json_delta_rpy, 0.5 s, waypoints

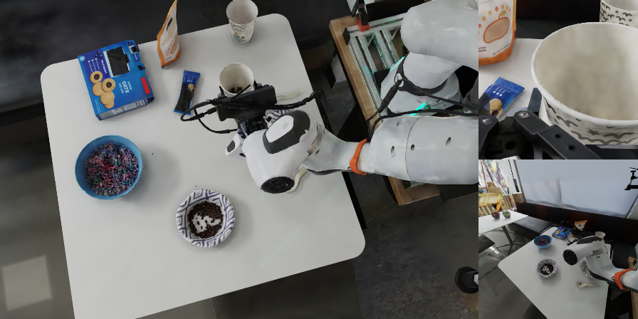R 466 -99 131, 2 -91 -40, -100 -2 1, 82. Camera 590 391 1126, -7 -28 -96, -97 26 0

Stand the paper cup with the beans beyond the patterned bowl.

{"arm": {"position": {"x": 20.9, "y": 77.2, "z": -10.0}, "rotation": {"roll": 1.2, "pitch": -0.4, "yaw": -1.3}}}
